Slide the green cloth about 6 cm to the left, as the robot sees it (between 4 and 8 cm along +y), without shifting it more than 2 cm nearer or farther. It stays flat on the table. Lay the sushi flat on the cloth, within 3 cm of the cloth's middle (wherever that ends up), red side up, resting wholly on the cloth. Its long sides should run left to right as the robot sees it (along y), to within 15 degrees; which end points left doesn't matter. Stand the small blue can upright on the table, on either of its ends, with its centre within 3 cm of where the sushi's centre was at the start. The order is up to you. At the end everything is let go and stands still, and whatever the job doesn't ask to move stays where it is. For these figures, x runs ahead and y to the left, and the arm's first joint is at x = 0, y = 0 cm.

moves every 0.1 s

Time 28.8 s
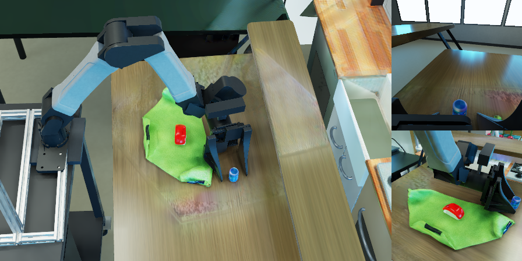C552 R527788436528512405404497472061

R500491500
R500492500
R501492500
R501493500
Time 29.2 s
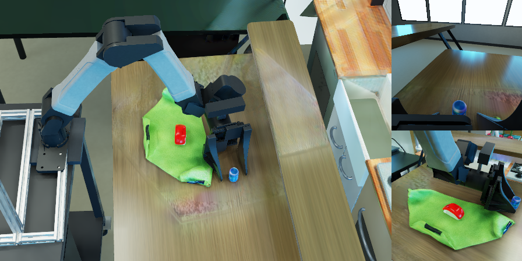C552 R526787436528512405404497471061

R501494500
R500496500
R500497500
R500498500
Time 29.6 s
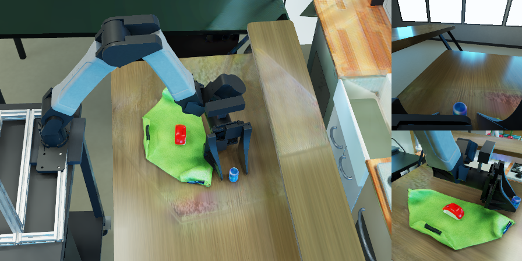C552 R527786436528512405404497471061

hold
hold
hold
hold
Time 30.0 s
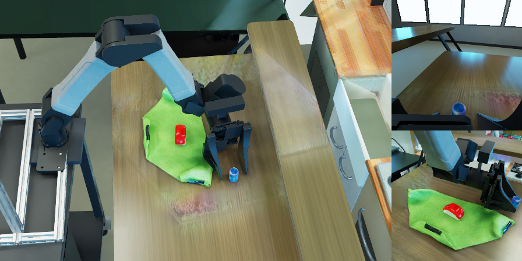C552 R526786436528511405404497472061

hold
hold
hold
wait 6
R499486507501500492500
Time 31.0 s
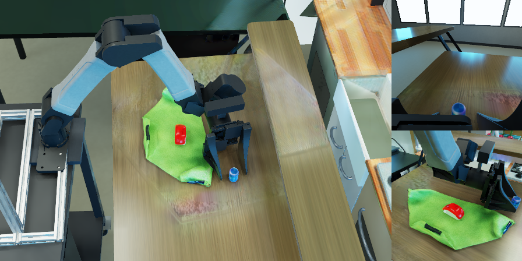C552 R526786436527511404404498472061

R497472514502500484500
R491458522505501485500
R484454530507501492500
R488466533515503488500
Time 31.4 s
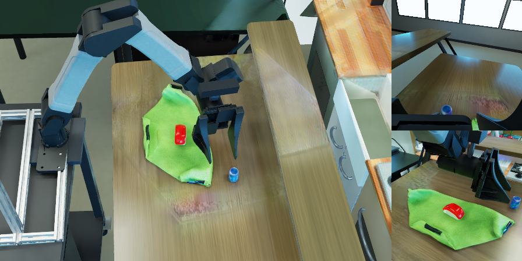C552 R518774441525514404405488473061

R499477534523505478500
R501494534530507475500
R496507534533507482500
R490511535533507490500
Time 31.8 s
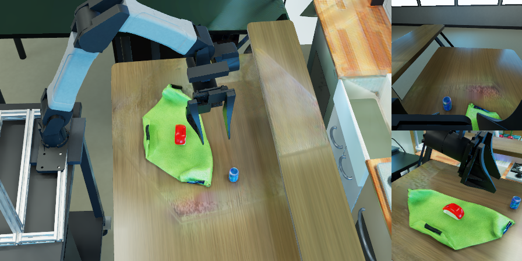C552 R515768450522532408403504478061

R486510536532506496500
R484510537532505499500
R482510538532504502500
R479509538531503504500
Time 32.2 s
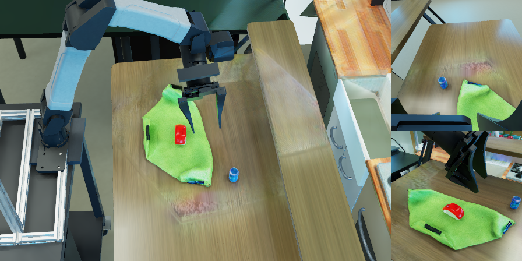C552 R510769457518554418402510485061

R478509539531503506500
R477509539531502507500
R476509539530502507500
R475508539530502508500
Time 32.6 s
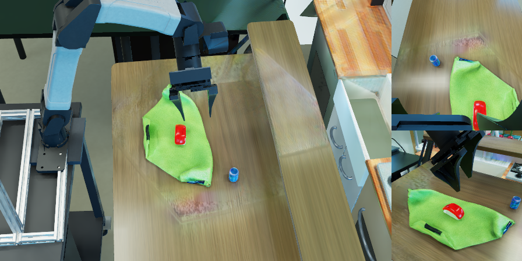C552 R504769468514577438401510491061

R472509537530502509500
R471514536530502511500
R468518535530502512500
R471532526526502513500
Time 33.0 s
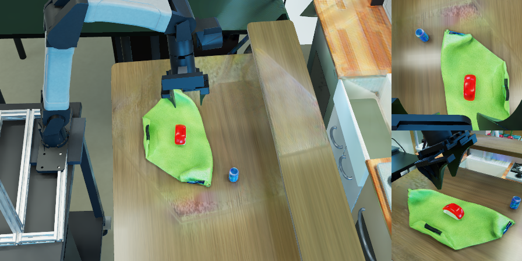C552 R498770478509592461400508496061

R476541519523501512500
R482542514519500510500
R483538509512499509500
R485534507508498509500
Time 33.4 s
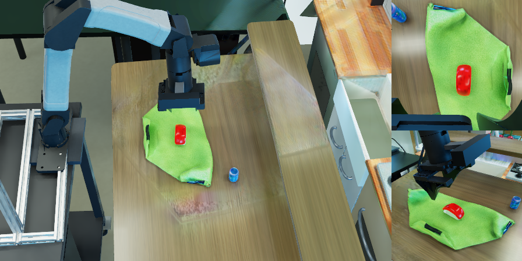C552 R496778481506597476400506499061

R486532505504498508500
R486532502503498508500
R485532501502498509500
R485527500501498509500
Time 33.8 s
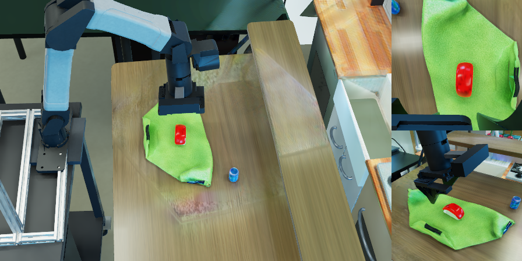C552 R496782482506597478400506499061

R486526500501498509500
R486526500501498508500
R486528500501498508500
R484529499501499509500
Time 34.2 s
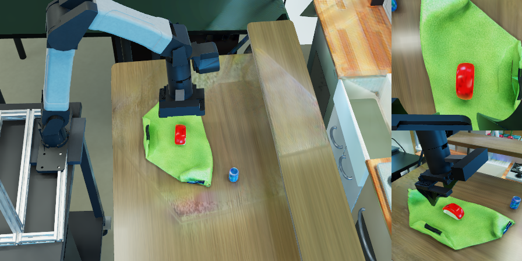C552 R496784482506597478400506498061

R485526499501499509500
R485523499501499509500
R486521499501499508500
R486520499501499508500
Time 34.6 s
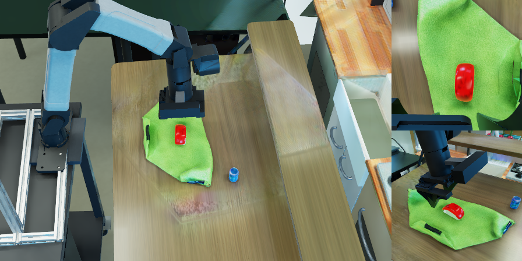C552 R496785482506597478400506498061

R486520499501499508500
R486520499501499508500
R488516500501499507500
R493509501501499504500
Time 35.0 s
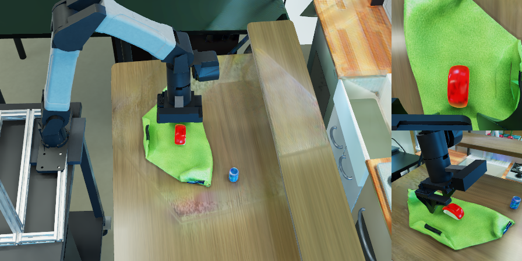C552 R493789481501598478400500498061

R496505501
R496505501
R496504501
R496504501
R496504501
R496504501
R496504500
R496504500
R496504501
R496503501
R496504500
R496503501
R499503509
R502503516
